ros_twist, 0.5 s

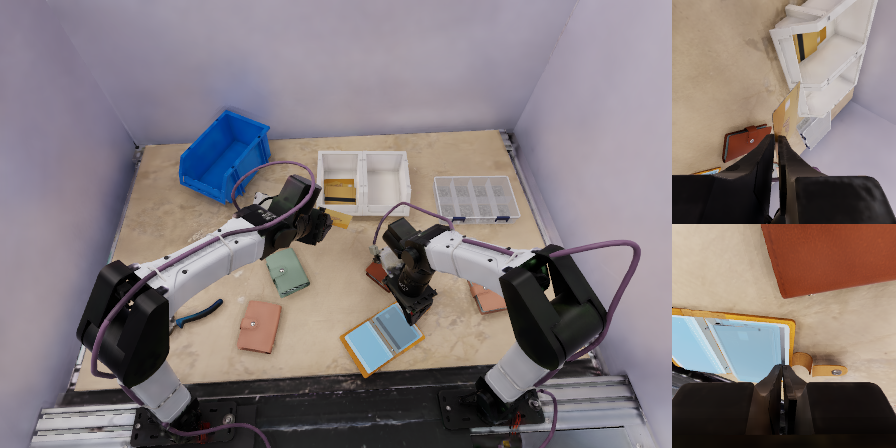R 188 -170 20, -10 13 -99, 49 -86 -16, 0. L 373 11 141, 60 -21 -77, 71 -29 64, 3. Camera -90 3 864, 54 -2 -84, -5 -100 -1

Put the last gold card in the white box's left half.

right_twist: {linear: {x: 0.000, y: 0.000, z: 0.000}, angular: {x: 0.00, y: 0.00, z: 0.00}}
right_gripper: {position: 0.000}
left_twist: {linear: {x: 0.131, y: -0.041, z: -0.026}, angular: {x: 0.01, y: 0.06, z: 0.23}}
left_gripper: {position: 0.000}
